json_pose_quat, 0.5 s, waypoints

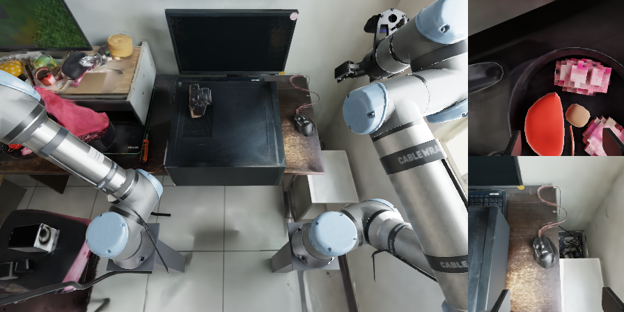R 379 -382 431, 49 -1 -87, -1 -100 1, 88. L 432 893 78, 19 -2 -98, -34 -94 -5, 81. Camera -143 -40 926, 49 0 -87, -1 -100 0
{"right": {"position": [0.379, -0.382, 0.431], "rotation": [0.003, 0.967, -0.002, 0.253], "gripper": 0.088}, "left": {"position": [0.432, 0.893, 0.078], "rotation": [0.008, -0.980, 0.174, -0.093], "gripper": 0.081}}

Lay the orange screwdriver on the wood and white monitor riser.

{"left": {"position": [0.378, 0.783, 0.163], "rotation": [0.008, -0.985, 0.144, -0.094], "gripper": 0.044}}
